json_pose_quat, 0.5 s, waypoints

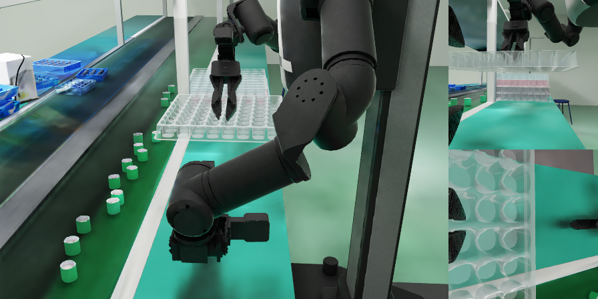R 240 -67 171, 2 61 -79, 100 -4 -1, 11. L 250 217 124, -2 -100 2, 0 -2 -100, 65. Camera 160 1155 582, 6 -92 -38, -100 -6 0
{"right": {"position": [0.240, -0.067, 0.171], "rotation": [0.225, -0.682, -0.656, -0.230], "gripper": 0.011}, "left": {"position": [0.250, 0.217, 0.124], "rotation": [0.005, -0.008, -0.702, 0.712], "gripper": 0.065}}

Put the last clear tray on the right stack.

{"right": {"position": [0.206, -0.187, 0.197], "rotation": [0.203, -0.731, -0.602, -0.250], "gripper": 0.000}, "left": {"position": [0.249, 0.220, 0.121], "rotation": [0.009, -0.009, -0.707, 0.707], "gripper": 0.066}}
